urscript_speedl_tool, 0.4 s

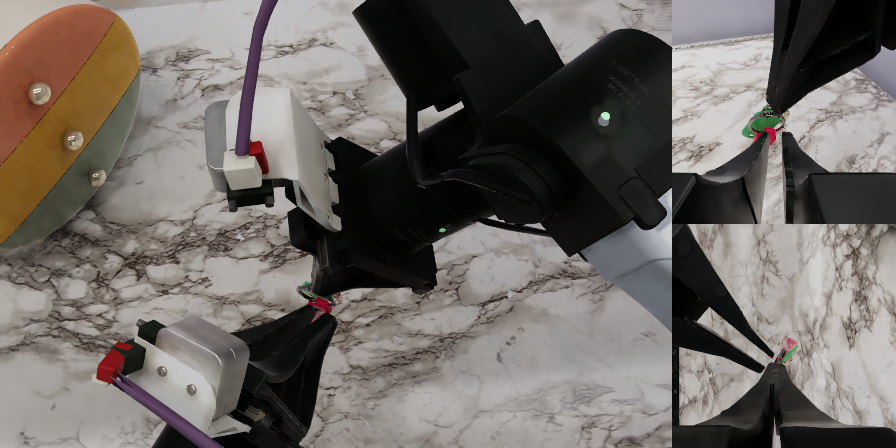R -19 490 166, -74 66 -14, -11 9 99, 2. L -28 518 141, 50 -1 87, 84 -24 -49, 12. Camera 754, -2 92 38, 100 2 0

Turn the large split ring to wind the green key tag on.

speedl(in_tool([0.000, 0.000, 0.000, 0.00, 0.00, 0.00]), a=5) # right
rq_move(255) # right
speedl(in_tool([-0.004, 0.000, -0.001, 0.00, 0.00, 0.00]), a=5) # left
rq_move(221) # left
